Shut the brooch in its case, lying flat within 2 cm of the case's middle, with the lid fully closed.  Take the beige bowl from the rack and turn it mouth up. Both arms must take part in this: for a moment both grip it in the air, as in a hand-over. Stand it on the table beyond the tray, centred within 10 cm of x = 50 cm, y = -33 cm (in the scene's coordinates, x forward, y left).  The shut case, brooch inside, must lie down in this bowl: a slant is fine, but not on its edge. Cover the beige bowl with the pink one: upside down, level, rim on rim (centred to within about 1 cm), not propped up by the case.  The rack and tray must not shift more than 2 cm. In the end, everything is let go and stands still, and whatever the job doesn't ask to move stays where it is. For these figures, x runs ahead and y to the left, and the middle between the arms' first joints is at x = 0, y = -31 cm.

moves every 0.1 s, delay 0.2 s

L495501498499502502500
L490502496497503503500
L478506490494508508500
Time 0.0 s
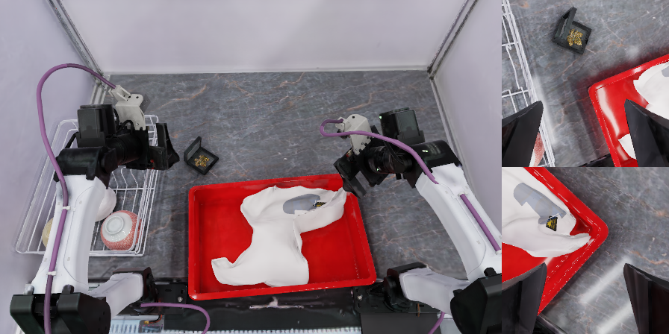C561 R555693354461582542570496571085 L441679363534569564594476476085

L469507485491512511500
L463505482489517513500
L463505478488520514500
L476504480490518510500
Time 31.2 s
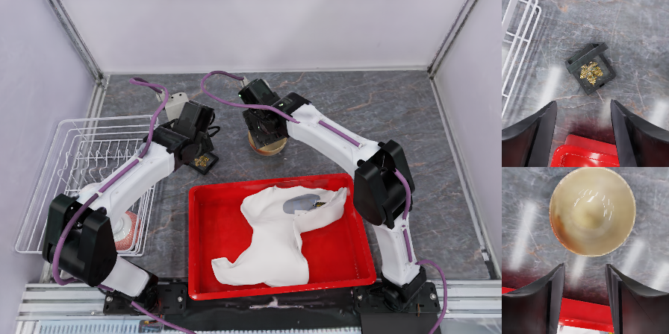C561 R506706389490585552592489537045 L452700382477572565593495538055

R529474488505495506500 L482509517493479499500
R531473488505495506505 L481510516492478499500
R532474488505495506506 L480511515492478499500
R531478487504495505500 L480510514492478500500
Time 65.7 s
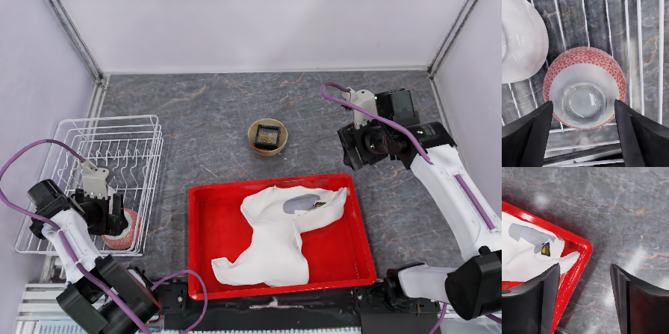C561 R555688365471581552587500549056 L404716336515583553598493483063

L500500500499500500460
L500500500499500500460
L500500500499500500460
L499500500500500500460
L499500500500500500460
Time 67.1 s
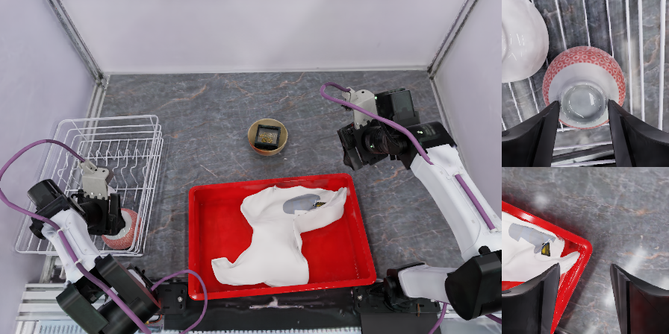C561 R555688365471581552587500549056 L404716336515584553598493483049

L498468501
L497457503
L497442505503501502490
L500434504
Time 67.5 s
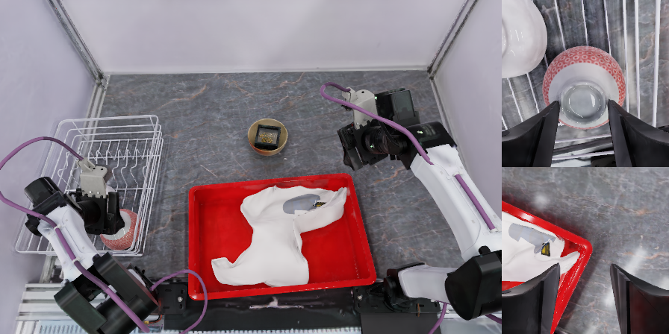C561 R555688365471581552587500549056 L404711336516585551598491484049

L507434504
L514437503500502499490
L527450507499503498490
L536460512499504497490
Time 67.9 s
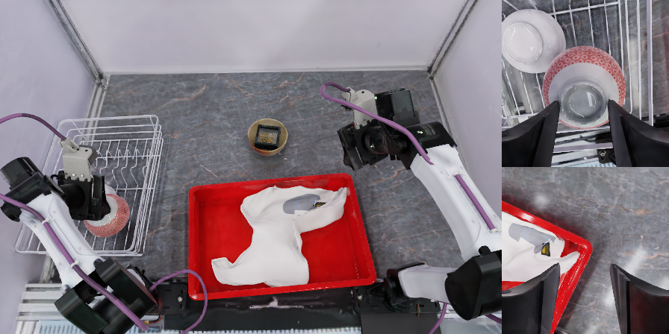C561 R555688365471581552587500549056 L401695338513584553598495483049

L543473517500504498490
L542481520500503499490
L536485520502501500490
L532486525504500501490
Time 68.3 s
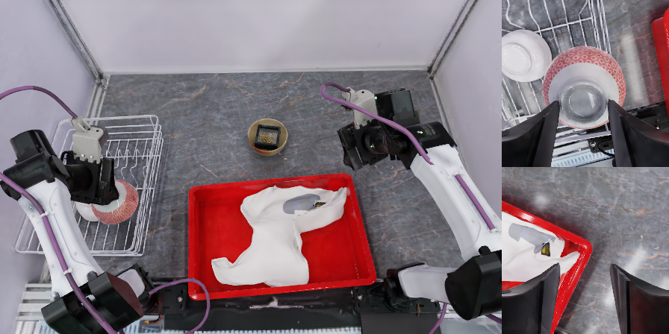C561 R555688365471581552587500549056 L414685343520586548596493473049

L530485530506499502490
L531484534508500502490
L533483537509500502490
L533482538510500502490
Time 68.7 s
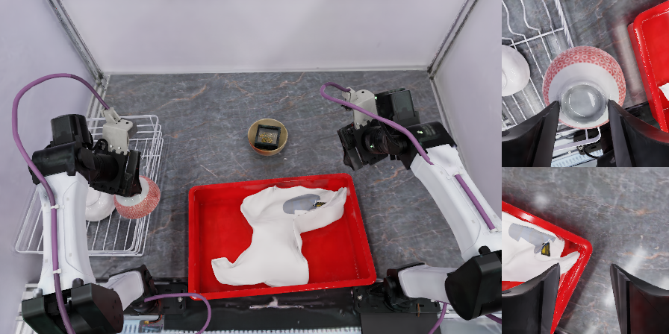C561 R555688365471581552587500549056 L424686347522588543595492469049

L533482538510500501490
L534481538510501501490
L535481539510501500490
L536480538511501500490
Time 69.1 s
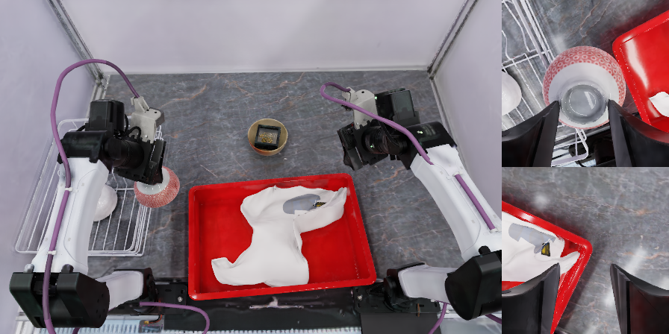C561 R555688365471581552587500549056 L437687355522589540593494463049

L538480539511502500490
L539480538511502499490
L538480538511502499490
L539481538511502498490
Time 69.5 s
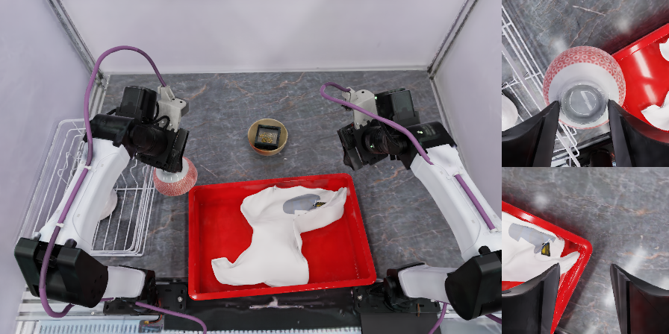C561 R555688365471581552587500549056 L447687362522589539591496458049

L540482538510502498490
L539482537510502498490
L541484537510502497490
L541486536510501497490
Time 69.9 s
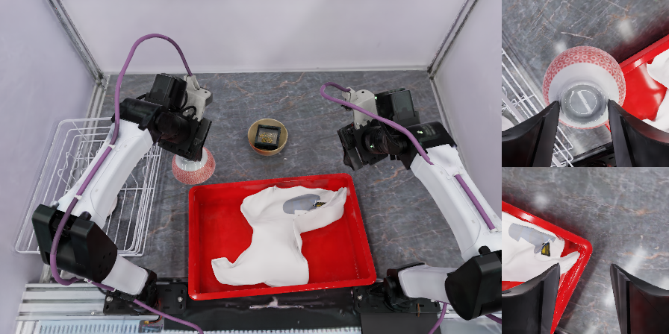C561 R555688365471581552587500549056 L460688371523589539588498453049

L540486535510501497490
L541488536510500496490
L541489536510500496490
L540490535510499496490
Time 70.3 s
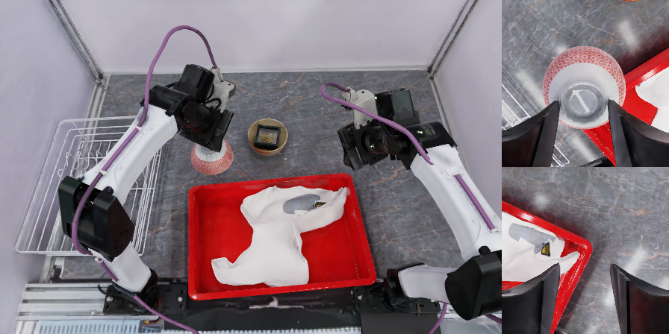C561 R555688365471581552587500549056 L471691379523590538587499450049

L541491535510499496490
L542492535510499495490
L541491534510499495490
L538490533510499495490
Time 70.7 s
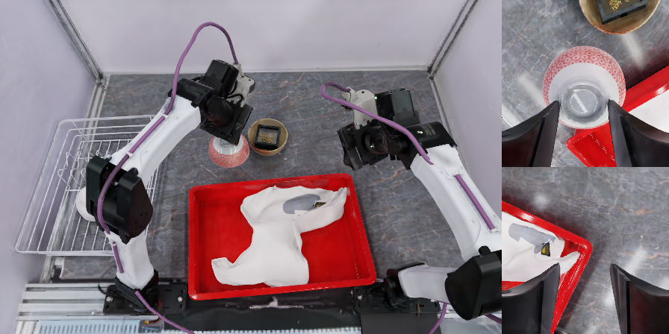C561 R555688365471581552587500549056 L481697386523590538586499449049

L534488529510498495490
L530485526509498495490
L525483523509498495490
L522481520509499495490
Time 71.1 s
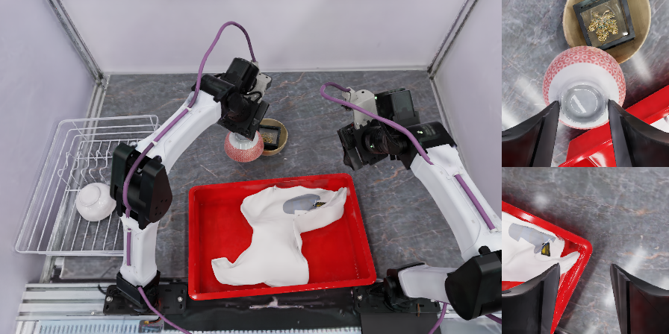C561 R555688365471581552587500549056 L490702393523590538586500449049

L518481516508499496490
L516480514508499496490
L516480514508499496490
L515481512507499496490
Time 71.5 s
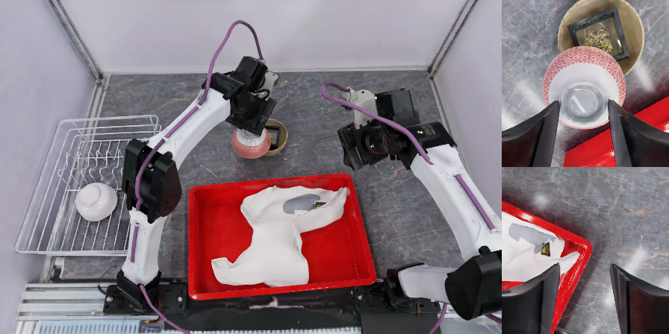C561 R555688365471581552587500549056 L494703396523589539586500450049

L515481512507499496490
L515481512507499496490
L512480509507499496490
L510478507507499496490
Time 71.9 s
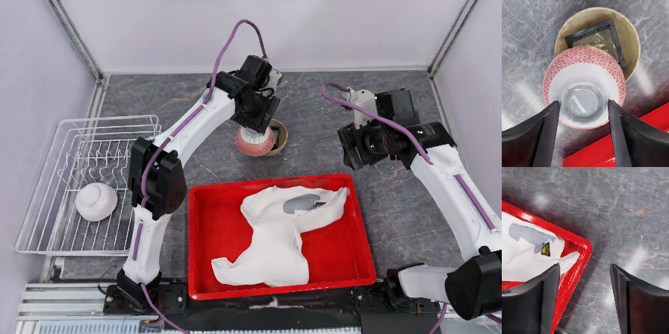C561 R555688365471581552587500549056 L496704398523589540587500450049

L508477507507500496490
L508477507507500497490
L507477507507500497490
L507477507507500497490
L507479506506500497490
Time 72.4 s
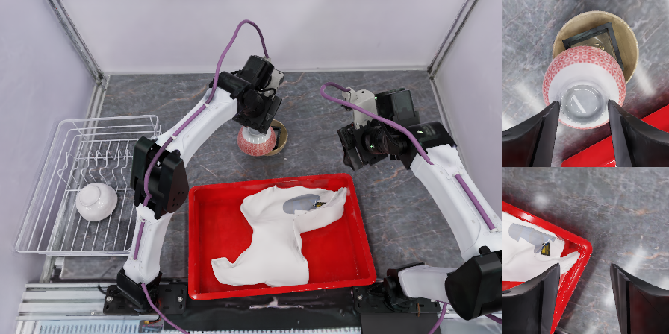C561 R555688365471581552587500549056 L497704399523588540587500450049

L505484504505500497490
L503488503503500498490
L501491502502499498490
L500492502
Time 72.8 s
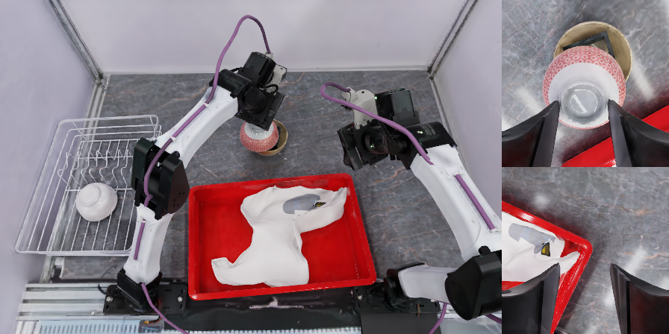C561 R555688365471581552587500549056 L499701400525587543587500450049

L500493501
L500494501
L500494501
L500494501
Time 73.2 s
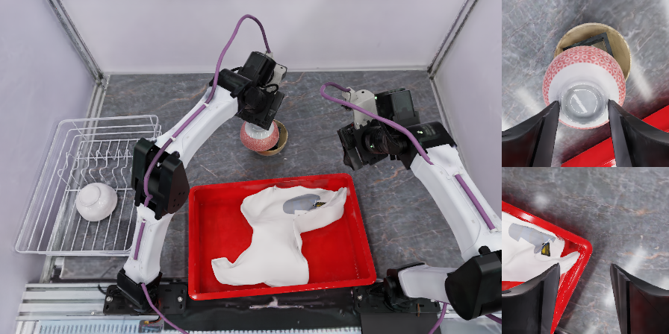C561 R555688365471581552587500549056 L499701400525586544587500451049

L499494501
L499495500
L499497500
hold
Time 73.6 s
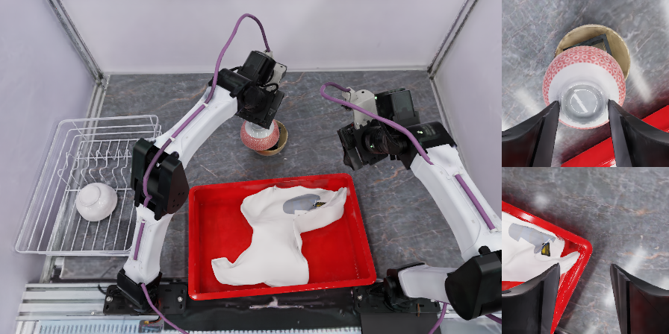C561 R555688365471581552587500549056 L499700400525586545587500451049

L499503500
L499504500
L499504500
L499504500
